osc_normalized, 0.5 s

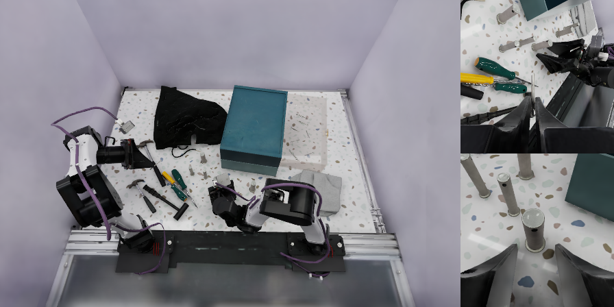R 218 52 26, 90 36 -26, 37 -93 0, 45. L 236 283 181, 33 -83 -46, -43 -56 71, 3. Camera -184 -15 979, 50 2 -87, 2 -100 -1

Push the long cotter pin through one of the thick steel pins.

[0.002, 0.002, -0.001, 0.003, -0.003, -0.003, -0.06, 0.000, 0.000, 0.000, 0.000, 0.000, 0.000, 1.00]
